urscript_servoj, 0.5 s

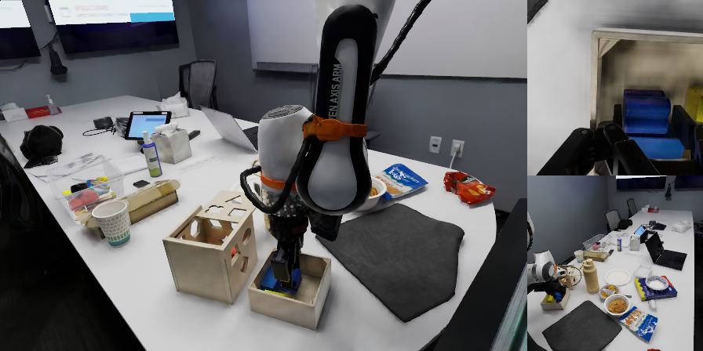R joints 24 37 1 -137 -7 176 6, 414 208 38, 0 1 -100, -43 90 1, 50. Camera 68 550 495, 69 -59 -42, -68 -73 -9
servoj([0.4215, 0.6493, 0.0150, -2.3969, -0.1274, 3.0691, 0.0961])
rq_move(108)

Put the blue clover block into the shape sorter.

servoj([0.4321, 0.6558, 0.0084, -2.3901, -0.1274, 3.0691, 0.0985])
rq_move(255)
